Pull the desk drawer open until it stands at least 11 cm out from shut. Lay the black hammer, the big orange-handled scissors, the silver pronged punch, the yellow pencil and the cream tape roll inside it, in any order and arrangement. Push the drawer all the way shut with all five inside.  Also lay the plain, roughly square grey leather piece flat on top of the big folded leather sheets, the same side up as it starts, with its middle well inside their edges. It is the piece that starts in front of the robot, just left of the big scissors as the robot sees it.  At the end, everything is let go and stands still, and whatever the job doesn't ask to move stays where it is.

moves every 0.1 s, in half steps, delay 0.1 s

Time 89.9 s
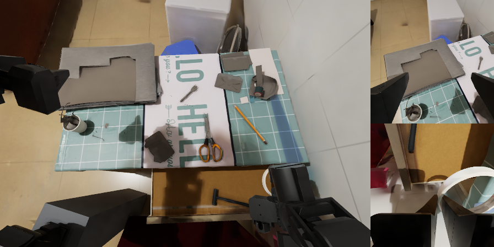C572 R567625236533593514497487599003 L435563299520565573596502471086

hold
hold
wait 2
R500512500
R500524500
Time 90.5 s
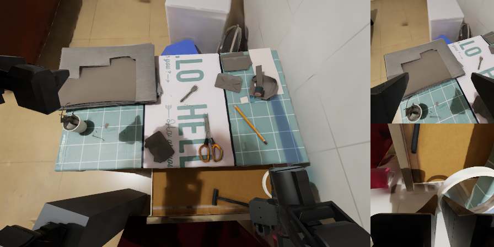C572 R567626236533593514497486599003 L435563299520565573596502471086

R500530500
R500530500
R500530500
R500532500
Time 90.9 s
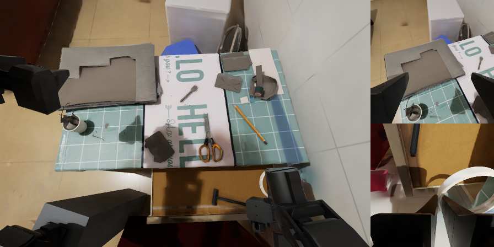C572 R567631236533593514497486599003 L435563299520565573596502471086

R500530500
R500530500
R502530500
R500530502
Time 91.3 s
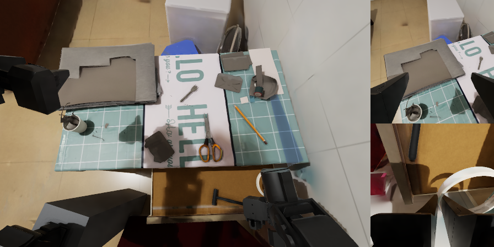C572 R567637236533593514497486599003 L435563299520565573596502471086

R500530502
R500530502
R500530500
R500530498
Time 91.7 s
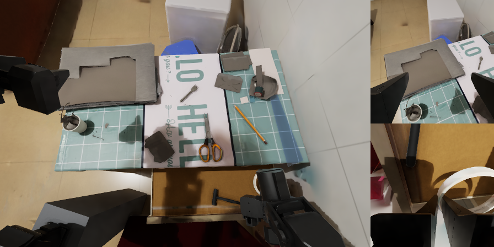C572 R567643236533593514497486599003 L435563299520565573596502471086

R498530500
R500532500
R500522502
R500514500
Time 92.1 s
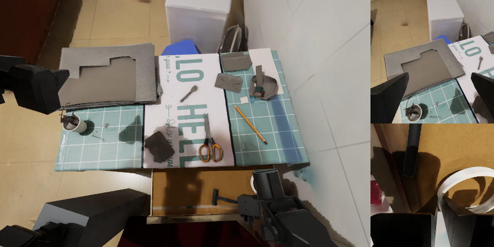C572 R567649236533593514497486599003 L435563299520565573596502471086

R500508502
R500506500
R500504500500500500516
R500502502500500500516
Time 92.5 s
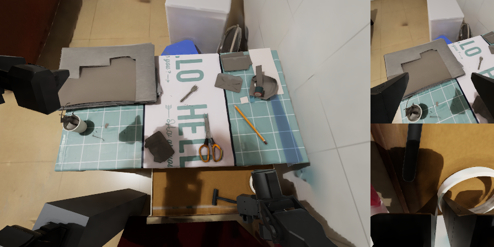C572 R567650236533593514497486599003 L435563299520565573596502471086

R500502500500500500514
hold
hold
hold
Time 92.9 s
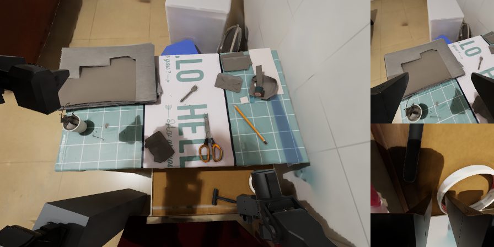C572 R567650236533593514497486599018 L435563299520565573596502471086

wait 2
R497458510502504504500
R495418520504508506500
R489406541509518515506
R486418557512526521506
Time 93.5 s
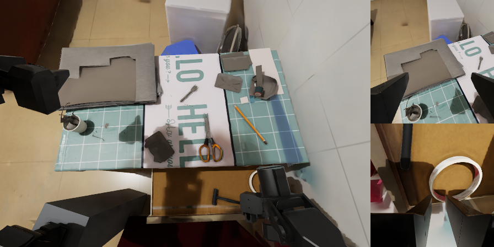C572 R566641238531594514501485599019 L435563299520565573596502471086

R483422569514528525507
R481422567512528525500
R489452539509518515500
R497484514504506504500
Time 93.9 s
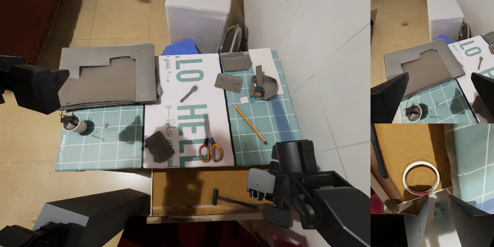C572 R563626251519596518523478595026 L435563299520565573596502471086

hold
hold
hold
R497498512502504504500
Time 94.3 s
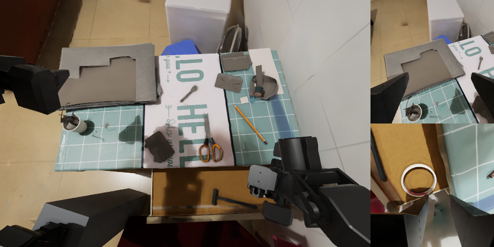C572 R563625252519597518524477594026 L435563299520565573596502471086

R487496537507516515500
R477494570512532529500
R469494600515544541500
R469490622519550548500
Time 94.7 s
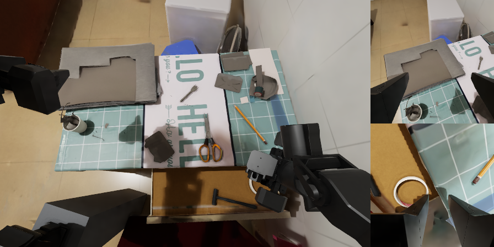C572 R559624261509597521540477588026 L435563299520565573596502471086

R469490626516552551500
R473492620512550553500
R478492605508544549500
R484492583505534538500
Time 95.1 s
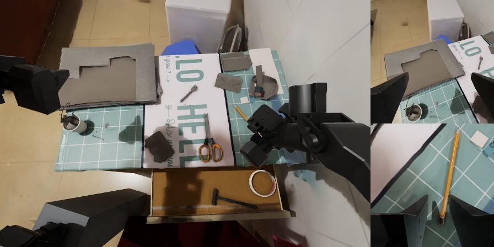C572 R554623285485594532575490566026 L435563299520565573596502471086

R490498549502520524500
R497500520501508510500
R500502504
hold
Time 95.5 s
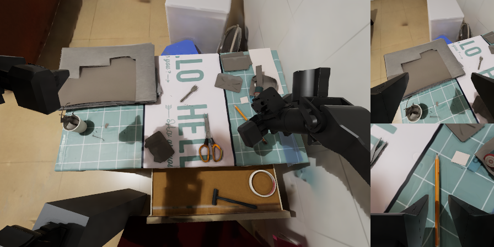C572 R552623294476590535583500555026 L435563299520565573596502471086

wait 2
R498510500
R498520504
R498528502
R500526502
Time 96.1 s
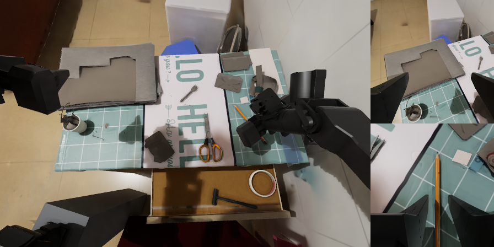C572 R552625294476590536583500555026 L435563299520565573596502471086

R500516500
R500510500
R500508500
R500508500
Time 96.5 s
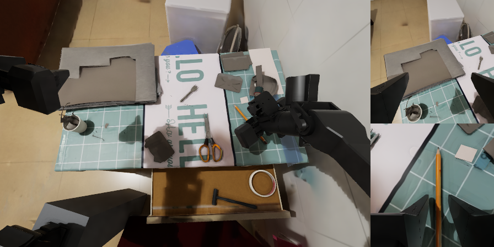C572 R551628294476590535583500555026 L435563299520565573596502471086

R500506500
R500504500498500500473
R500502498498500500473
R500502498500500500487
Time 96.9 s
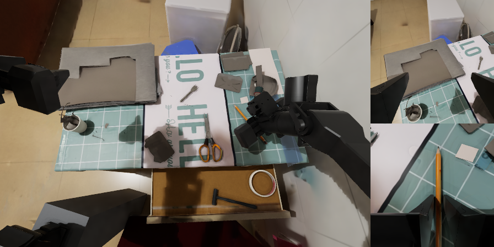C572 R551629295476591535583500556009 L435563299520565573596502471086

hold
hold
hold
R500464496500492498496
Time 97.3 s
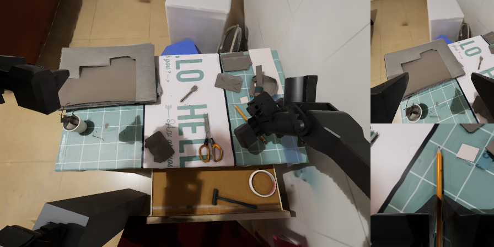C572 R551629295476590535583500556005 L435563299520565573596502471086

R499430490500486498496
R498444494502490498496
R498480498
R500500500
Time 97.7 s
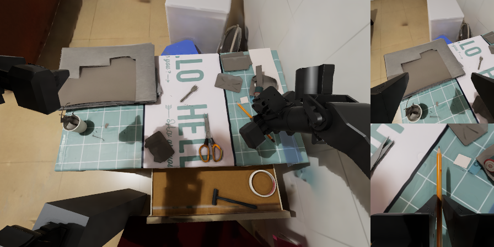C572 R551620293475591534580499560005 L435563299520565573596502471086

hold
hold
R500500494
R497500480500496500496
R499500462500490498496
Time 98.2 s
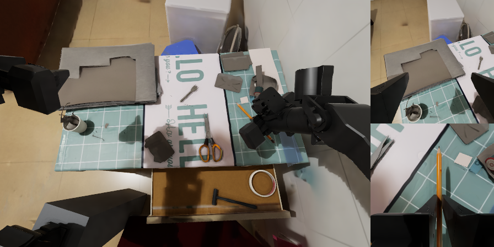C572 R551621292475591534580499560005 L435563299520565573596502471086

R498498444500486498496
R498502426500484498496
R499504412502482498496
R495512399502480496496
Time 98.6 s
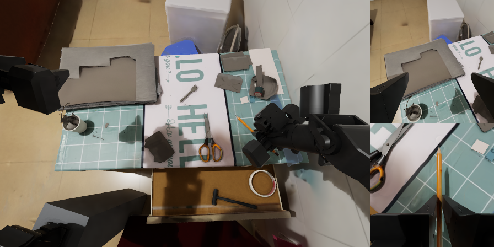C572 R551621280473591532574498568005 L435563299520565573596502471086

R496516395502480496496
R494518391502480498496
R492524389502480498496
R494526397504482498496
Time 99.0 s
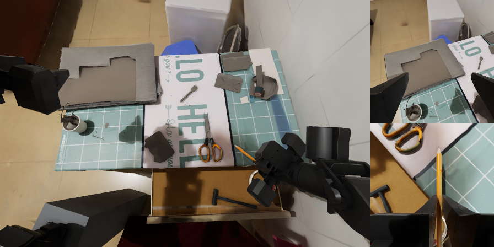C572 R550623259471591529564496577005 L435563299520565573596502471086

R495528407504484498496
R494526421502486500496
R494520441502488500496
R497512466500494500496
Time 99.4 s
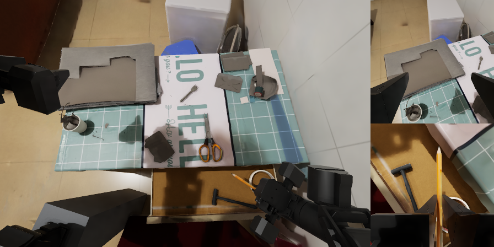C572 R549628241468591528555494583005 L435563299520565573596502471086

R499506486
hold
hold
hold
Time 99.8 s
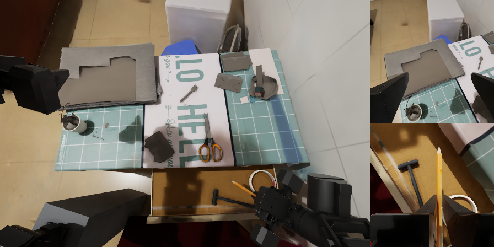C572 R549629238467591527553494585005 L435563299520565573596502471086

hold
R500510500
R500522502
R500528500
R498530498
R500528500
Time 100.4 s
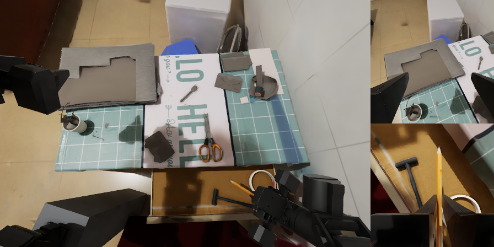C572 R549633238467591527553493585005 L435563299520565573596502471086

R500530500
R500530500
R500530500
R500528500
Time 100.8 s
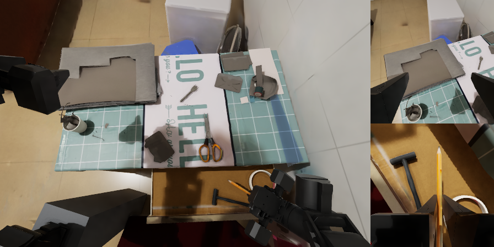C572 R549639238467591527553494585005 L435563299520565573596502471086

R500528500
R500528500
R500530500
R498528500
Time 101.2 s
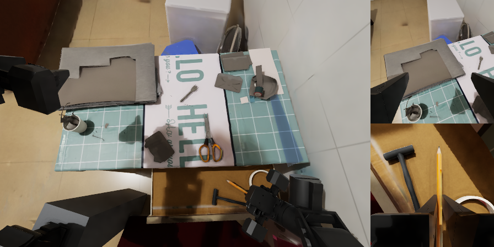C572 R549645238467591527553494585005 L435563299520565573596502471086

R500528500
R500522500
R500516500
R498510498
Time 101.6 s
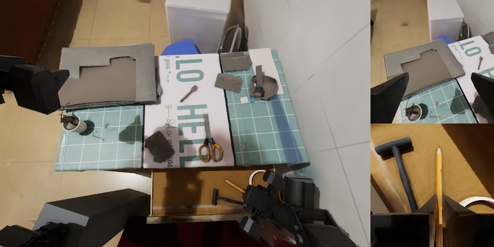C572 R549650239467591527553493584005 L435563299520565573596502471086

R500506500
R500504498500500500514
R500502498500500500513
R500500498500500500511
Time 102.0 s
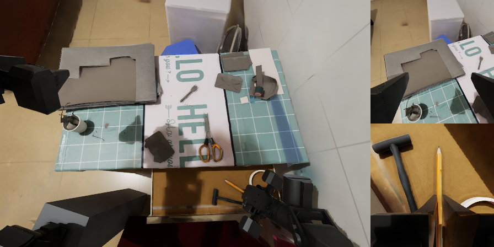C572 R549651239467590528553493585013 L435563299520565573596502471086

hold
hold
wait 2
R493460508498504500506
R489420515496508500506
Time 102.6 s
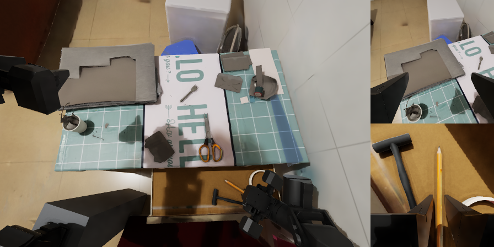C572 R549649239468590528553493584017 L435563299520565573596502471086

R475408534488518499517
R465416545482526499514
R458418557482532501520
R458420555482532501512
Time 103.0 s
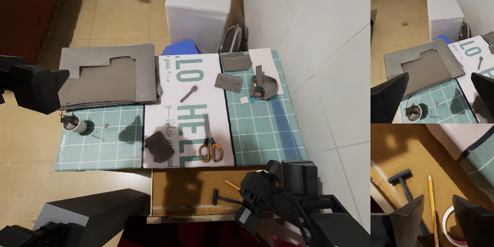C572 R543633246472593523564500577040 L435563299520565573596502471086

R476452532488520499507
R493484512496506500500
hold
hold
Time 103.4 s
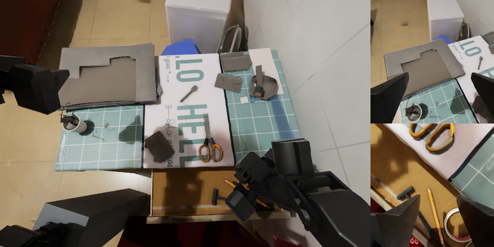C572 R539625251475595520573505569049 L435563299520565573596502471086

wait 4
R498498504500502500500
R493496514496508500500
R488492529492514497500
R481488541490522497500
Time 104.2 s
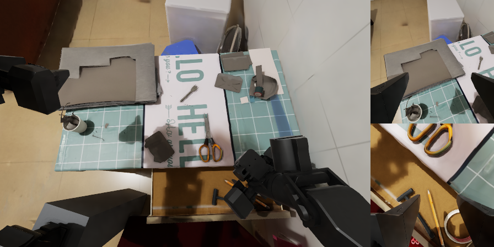C572 R538625253475595519575506566049 L435563299520565573596502471086

R476488550488528495500
R468488554486532495500
R464490557486536493500
R460492557486538493500
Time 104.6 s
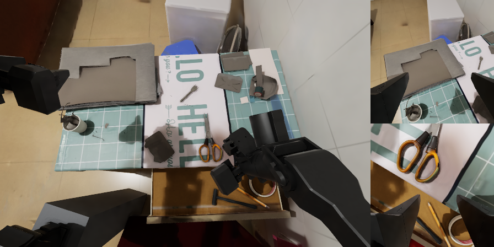C572 R533623263482597515586508550049 L435563299520565573596502471086

R458494555489538491500
R456498549491536491500
R457500541493534491500
R461504533495530492500
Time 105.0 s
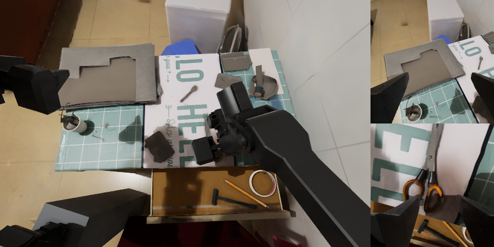C572 R524622274492599510596506526049 L435563299520565573596502471086

R466504526497526492500
R477504516498520494500
R485502509498512498500
R496500504
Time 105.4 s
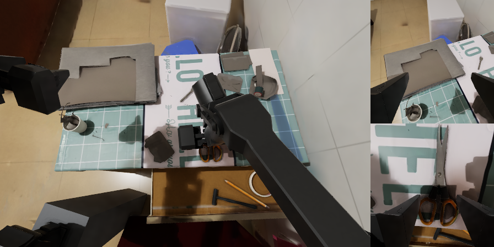C572 R518623278498600509600501510049 L435563299520565573596502471086

hold
hold
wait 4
R502510502500502500500
R506522502500504498500
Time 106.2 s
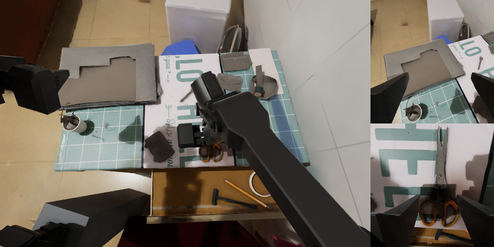C572 R518623278498600508600501509049 L435563299520565573596502471086

R504530500
R502528500
R502520500
R502512500
